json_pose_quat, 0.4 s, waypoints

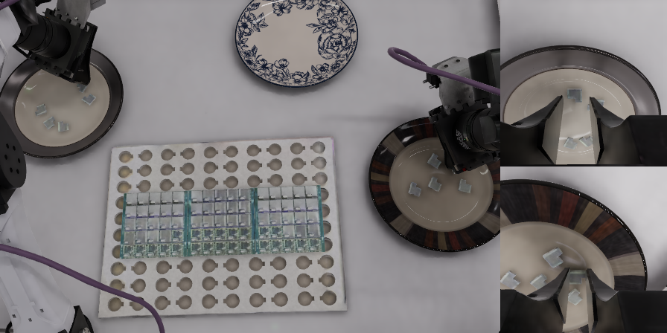R 335 -247 28, 34 13 -93, 43 -90 3, 18. L 484 390 46, 33 -19 -93, -45 -89 2, 28. Camera -2 5 854, 36 9 -93, 4 -100 -8
{"right": {"position": [0.335, -0.247, 0.028], "rotation": [0.027, -0.958, -0.218, -0.183], "gripper": 0.018}, "left": {"position": [0.484, 0.390, 0.046], "rotation": [0.056, 0.955, -0.224, 0.185], "gripper": 0.028}}

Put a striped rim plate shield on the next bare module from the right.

{"right": {"position": [0.333, -0.247, 0.028], "rotation": [0.028, -0.959, -0.218, -0.177], "gripper": 0.013}, "left": {"gripper": 0.030}}
